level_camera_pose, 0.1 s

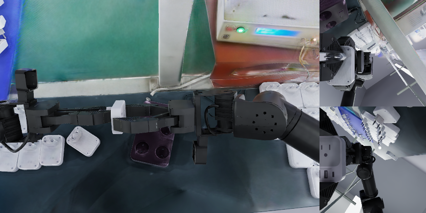R -99 565 168, -100 1 -3, 1 -82 -57, 82. L -120 580 179, 100 0 2, 1 -81 -58, 14. Camera 757, 0 95 32, 100 0 0
R475641292400501497501418443082 L470645295600500502501419442014

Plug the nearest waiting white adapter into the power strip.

R475641292400500496502418443041 L470645295600500503502419442040
